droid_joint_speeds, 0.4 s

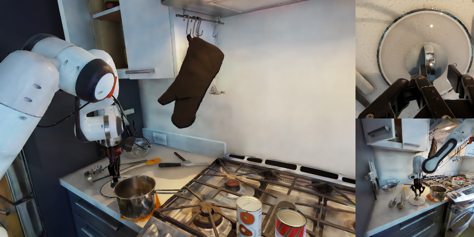R joints -22 39 50 -118 -42 135 -77, 506 266 61, -4 -1 -100, -75 -66 4, 35. Camera -8 -553 568, 75 61 -26, 61 -79 -8

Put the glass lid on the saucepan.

[0.01, 0.00, -0.01, 0.01, 0.03, 0.00, -0.02, 0.60]
